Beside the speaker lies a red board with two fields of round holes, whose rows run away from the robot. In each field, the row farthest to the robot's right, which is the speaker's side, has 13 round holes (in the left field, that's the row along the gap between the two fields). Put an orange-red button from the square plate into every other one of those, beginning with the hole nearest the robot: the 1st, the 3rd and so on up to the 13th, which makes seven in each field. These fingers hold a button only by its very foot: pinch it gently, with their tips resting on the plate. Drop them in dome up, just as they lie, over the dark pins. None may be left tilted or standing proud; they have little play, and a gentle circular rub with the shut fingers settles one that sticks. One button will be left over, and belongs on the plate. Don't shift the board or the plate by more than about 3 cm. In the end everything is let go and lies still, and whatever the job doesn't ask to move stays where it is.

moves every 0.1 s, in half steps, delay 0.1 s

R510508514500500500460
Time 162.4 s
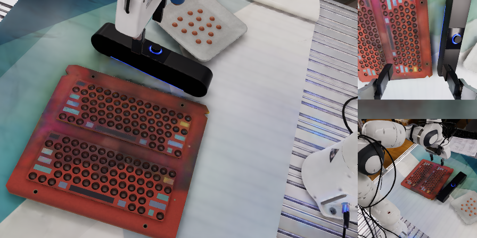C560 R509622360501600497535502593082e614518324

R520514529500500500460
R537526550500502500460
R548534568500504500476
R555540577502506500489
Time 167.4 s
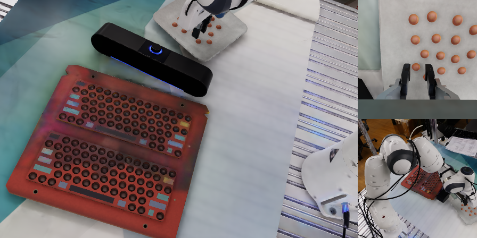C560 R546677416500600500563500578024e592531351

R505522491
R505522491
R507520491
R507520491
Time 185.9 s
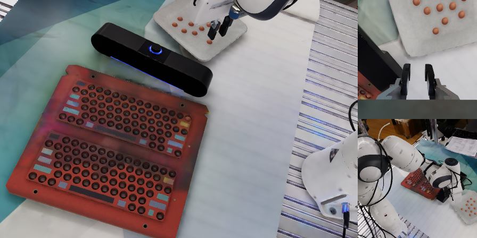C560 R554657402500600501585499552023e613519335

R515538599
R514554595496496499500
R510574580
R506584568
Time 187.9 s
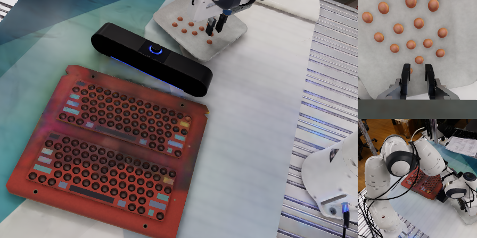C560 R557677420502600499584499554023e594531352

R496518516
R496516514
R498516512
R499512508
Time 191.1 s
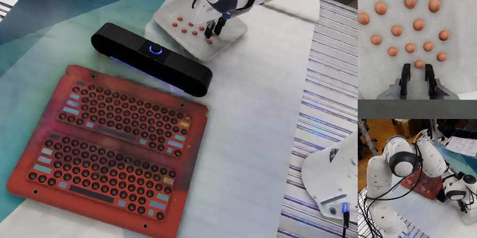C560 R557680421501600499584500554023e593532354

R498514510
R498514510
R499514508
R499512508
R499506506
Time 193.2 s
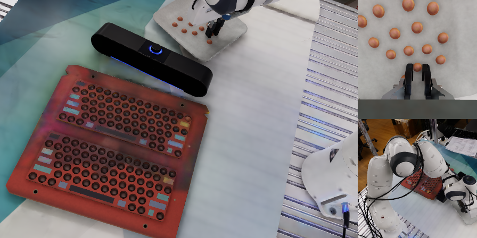C560 R557681422500600501584500554014e593532353

R494394475
R494382463
R491388440498504498500
R490402420499506496500
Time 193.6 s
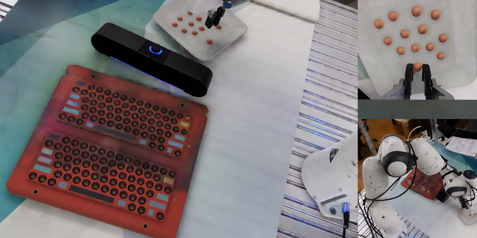C560 R554668421498600500584501555014e598527348

R489426403499506496500
R488444393499506496500
R489462391499506496500
R489474391499508496500
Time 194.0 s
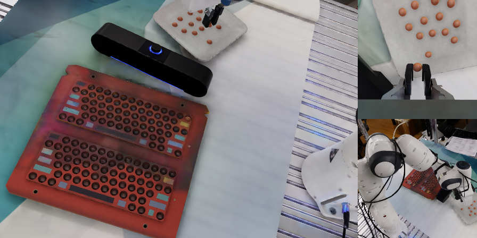C560 R549661408499600500584501554014e605522340

R487480391499508496500
R484482392501506496500
R482482394500506498500
R482480396502506498500
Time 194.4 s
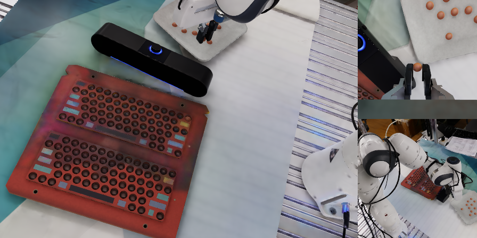C560 R544660393500600499585501552014e608520335

R481480400502506498500
R481482402504506499500
R481482402504506501500
R479484402504506501500
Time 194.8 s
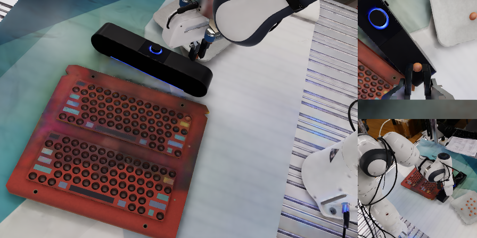C560 R539660379500600498586501551014e610519331

R479486404504506501500
R478490406504506501500
R480502408504506501500
R481514412504506501500
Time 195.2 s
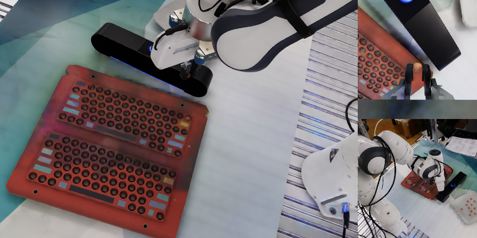C560 R534660364500600498587501550014e610519328

R485532425504506501500
R489546440504506501500
R492546458502506498500
R496548475
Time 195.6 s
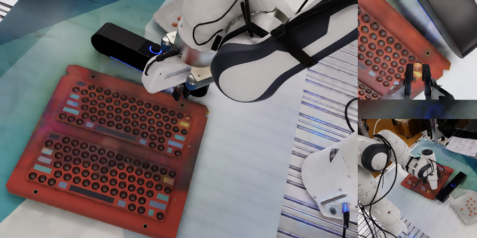C560 R532666354499600499587501549014e606519327

R496544485
R497540491
R495534491
R493526491
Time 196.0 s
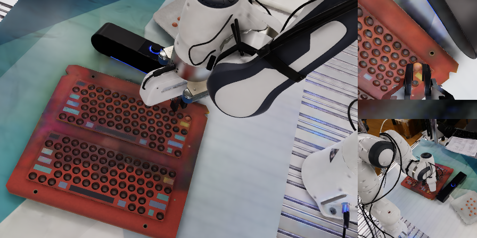C560 R532672353500600499587500549014e600521328

R493522491
R491512493
R491508495
R491506495
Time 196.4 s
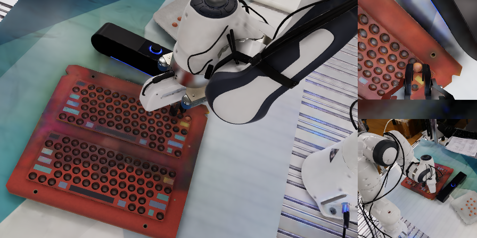C560 R532676352500600499587500549014e597523329

R486506496
R482506497
R482504497
R484502498
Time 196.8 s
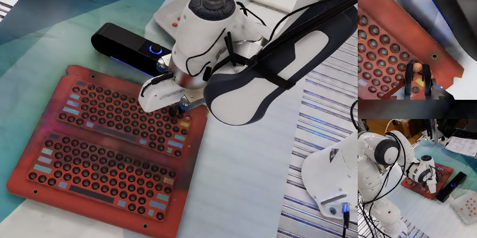C560 R531677352500600499587500549014e595523330

R488500496
R490498496
R492498497
R496498497
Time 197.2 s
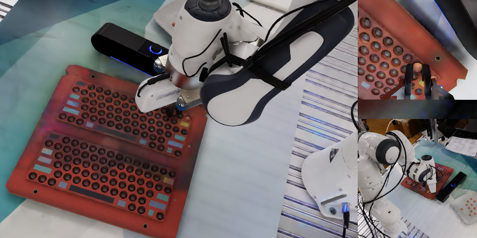C560 R530677352500600500588500547014e594524330

hold
R503498505
R505500505
R505500505
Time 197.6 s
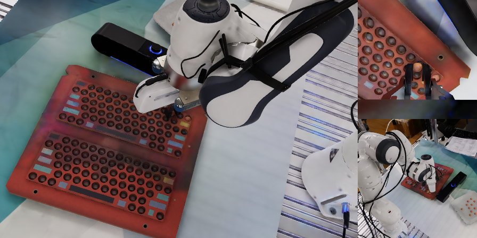C560 R529677352500600500589500547014e594524330

R504500503
hold
hold
hold
hold
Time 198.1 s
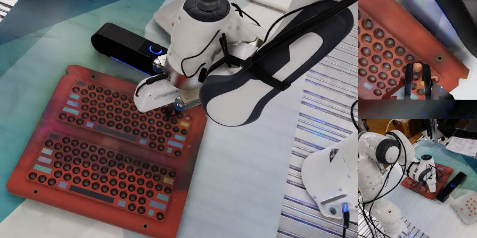C560 R529677352500600500588500547014e594524330

hold
hold
hold
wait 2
R500498500500500500514
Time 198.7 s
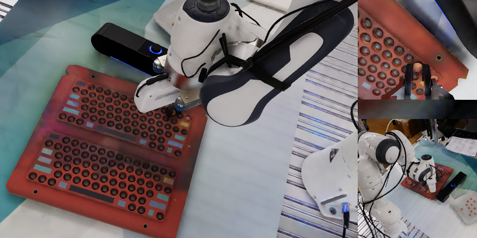C560 R530677352500600500588500547014e594524330

R500498500500500500509
hold
hold
hold
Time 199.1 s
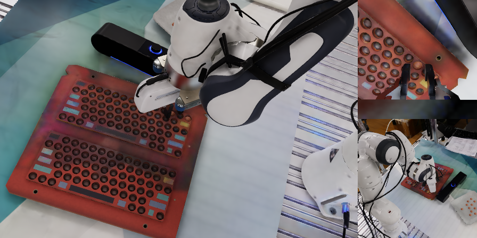C560 R530677352501600500588500547024e594524330

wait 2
R500490500
R500480500
R503452507
R504424511
R512408526500496502500
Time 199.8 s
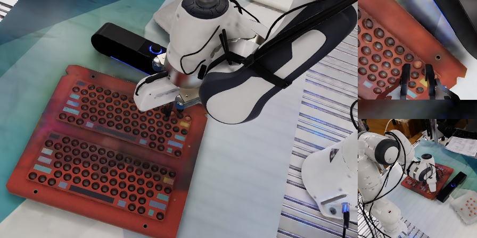C560 R530674353502600500588499547024e598522329

R519402537502494502500
R532416556501492504500
R540434569500492502500
R548460580500490502500
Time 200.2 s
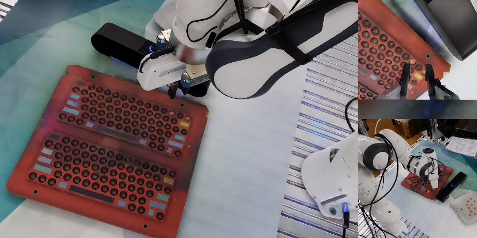C560 R531661360501600500587499548024e608519327

R550480585500490502500
R550492585500488502500
R548500582500488502500
R546500584500488502500
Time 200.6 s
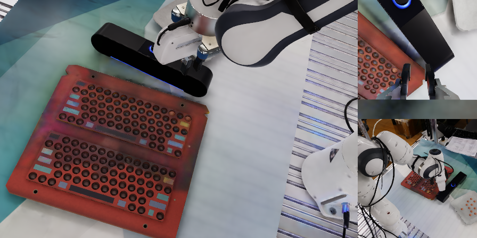C560 R538658374501600500586499552024e613518329

R541500585500488502500
R539500589500490500500
R535500590500490500500
R534504592500490500500
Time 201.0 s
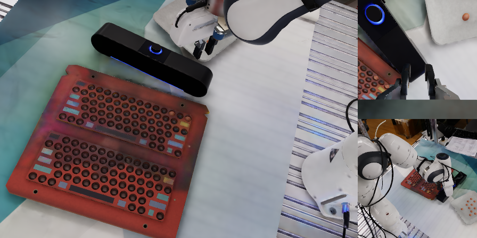C560 R545657386500600500584500555024e614518331

R532506594500488500500
R532514594500488500500
R532518592498490500500
R529536587498490500500
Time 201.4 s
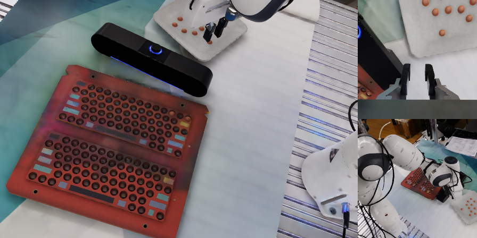C560 R552657400501600501581499559024e612519335

R524550581498492502500
R516572567498492502500
R508582556
R501576543
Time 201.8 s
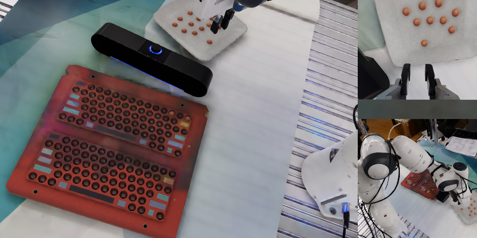C560 R557663409501600499579500561024e606522340

R495570532
R490562523
R487554516
R490548515
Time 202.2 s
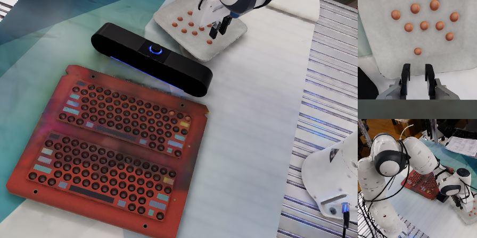C560 R557672412502600499578499562024e599525345

R490540515
R492536515
R492528513503500505500
R492524511503500505500
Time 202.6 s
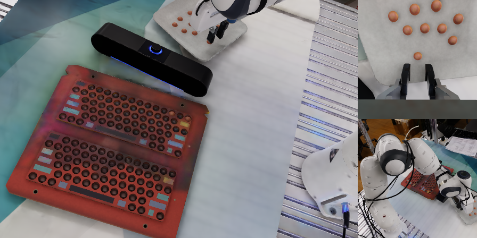C560 R557676413503600499578499562024e596528347

R491522509503500507500
R488522512503500507500
R485522516503500507500
R487520518
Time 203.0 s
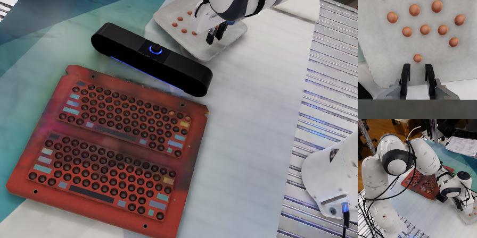C560 R557677413502600499578499562024e595528348

R488518514
R490516513
R493514509
R493514509
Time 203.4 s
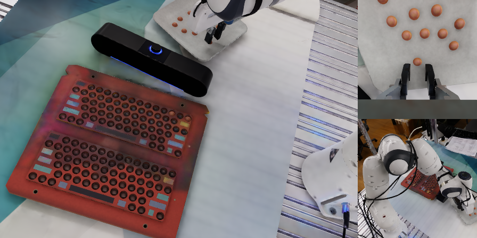C560 R556678414503600499578499562024e594529349

R493512507
R495512505
R497508504
R498504502
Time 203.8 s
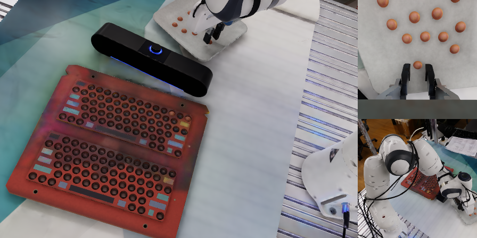C560 R556679415500600500578500562024e594530350

hold
hold
hold
hold
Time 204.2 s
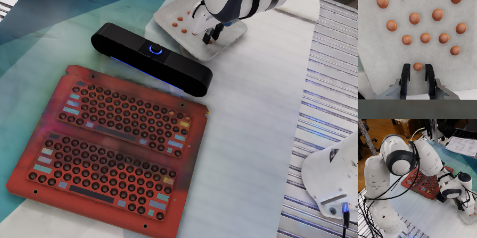C560 R555679415500600500578500562024e593530351

R502502498
R502504498
R502508498
R503510496
R503512496
R503514496
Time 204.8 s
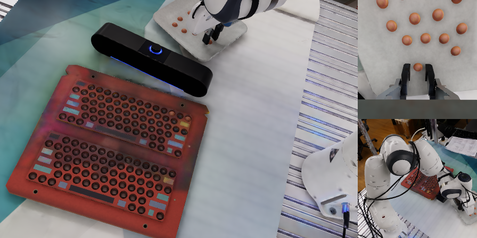C560 R555680415500600500578500562024e593531351

R502510498
R502508498
R502504500
hold
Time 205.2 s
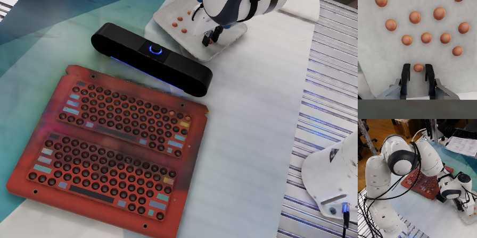C560 R555681414500600500578500562024e592531351

hold
R500502498500500500487
R500502498500500500487
R500502498500500500494
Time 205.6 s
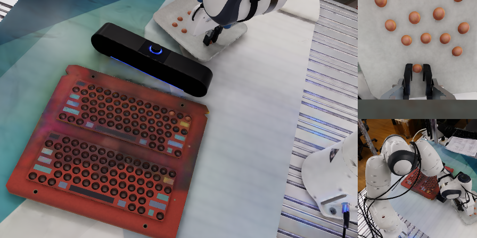C560 R555681415500600500578500562014e592531351

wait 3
R500478498500500500506
R501456496
R495426491
R495400483498504498500
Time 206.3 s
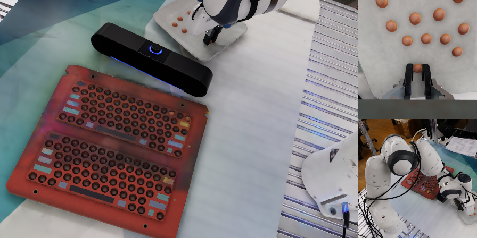C560 R555679415499600501578500562014e594530350

R491386466498506498500
R489384452498510498500
R484400431498512498500
R483416414497512495500
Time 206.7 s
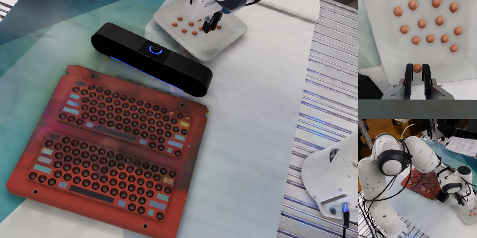C560 R550666413498600501580501561014e600525343

R479442402497512495500
R475460397499512496500
R474476397499512496500
R474484397499512496500
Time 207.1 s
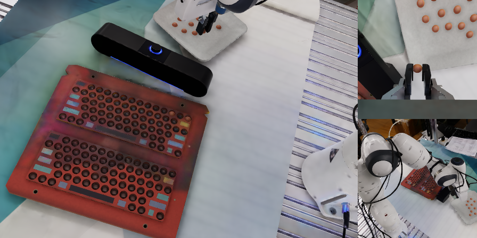C560 R544660400498600500582501557014e605521337

R473486399499512496500
R473484403501512496500
R470484404501514496500
R470484406501514496500
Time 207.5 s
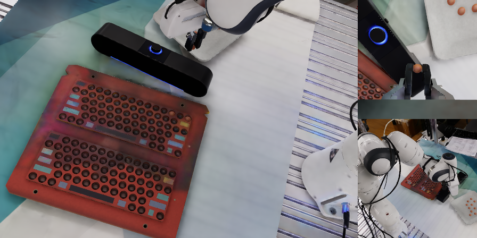C560 R536660386499600499585501553014e606520333

R470484406503512496500
R472484409503512496500
R472486409503512496500
R471488411503512496500
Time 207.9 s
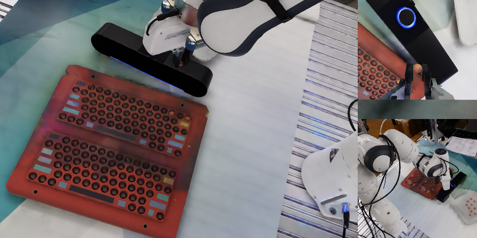C560 R529660373499600499587502549014e605520331

R473500415503512496500
R474512419503512496500
R478536432503510496500
R484552447503508496500
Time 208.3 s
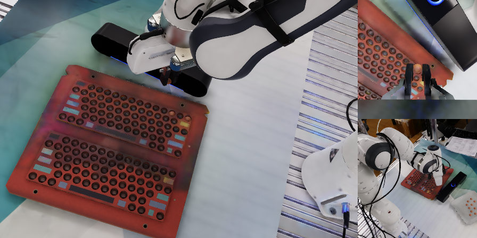C560 R523661360499600499589501545014e603521329

R489552464503508496500
R495554479503506496500
R498546490502506498500
R497540493
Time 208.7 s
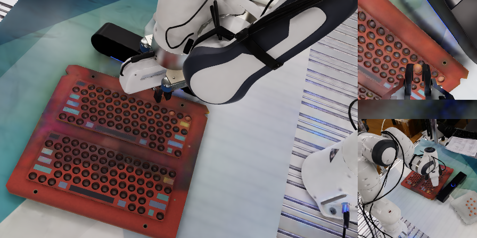C560 R522669355500600499590500544014e596523329

R495532495
R495526493
R493522493
R493512493
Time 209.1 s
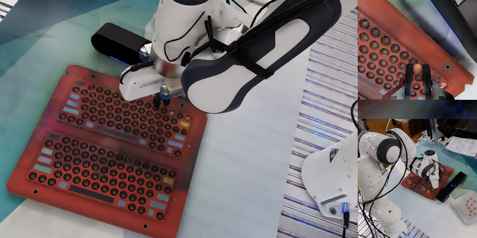C560 R522674355500600500590500544014e592525330

R493508495
R493506495
R488506496
R486508498
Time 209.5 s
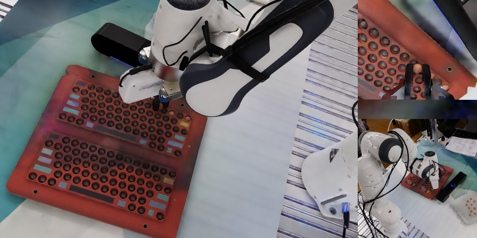C560 R522676355500600500590500544014e590526330

R486506498
R488504498
R490502496
R492500497
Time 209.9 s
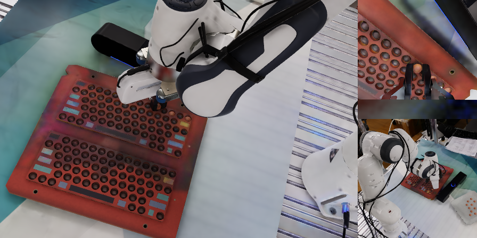C560 R521677355500600500590500544014e589526331

R495498495
R497498495
R497498495
hold
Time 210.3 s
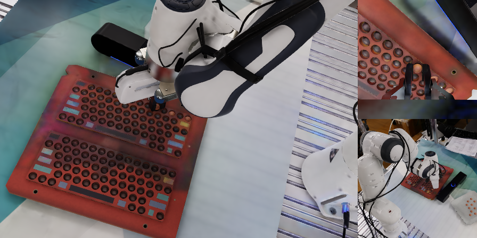C560 R520677355500600500590500543014e589527331

hold
R504498503
R503500505
R503500505
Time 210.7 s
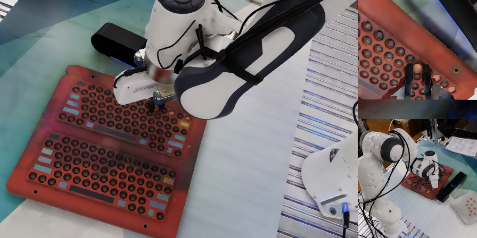C560 R519677355500600500591500542014e589527330

R504500503
hold
hold
hold
hold
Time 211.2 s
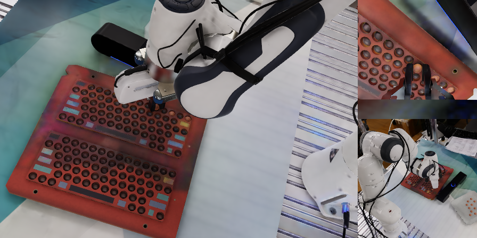C560 R520677355500600500591500542014e589527330

hold
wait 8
R500498502
hold
hold
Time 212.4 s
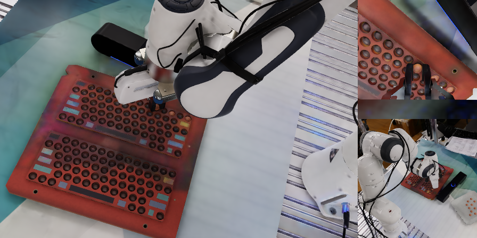C560 R520677355500600500591500542014e589527330

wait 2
R500500500500500500514
R500500500500500500509
R502484502
R502468502
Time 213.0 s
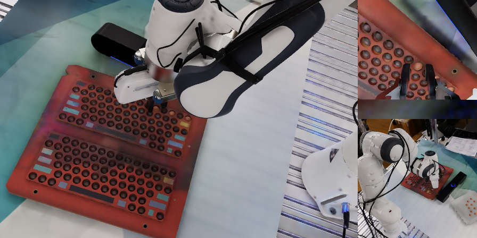C560 R520677355500600500591500542024e589526330

R506440511500498500500
R511416518
R523408534500494502500
R533410546500490502500
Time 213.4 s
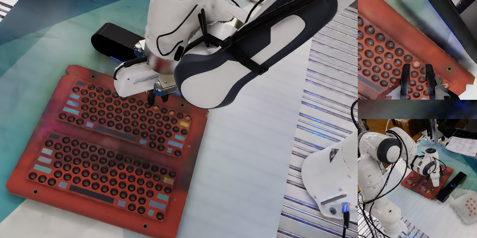C560 R520669358501600500590499543024e595524330

R547428560500488502500
R556446569500488502500
R564468573500486502500
R564482573500486502500
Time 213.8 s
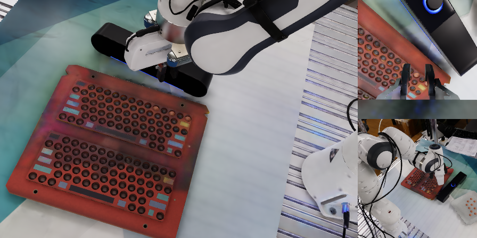C560 R525659369501600500588499548024e603520330

R564492573500486502500
R562496572500486502500
R560498572500486502500
R558496572500486502500
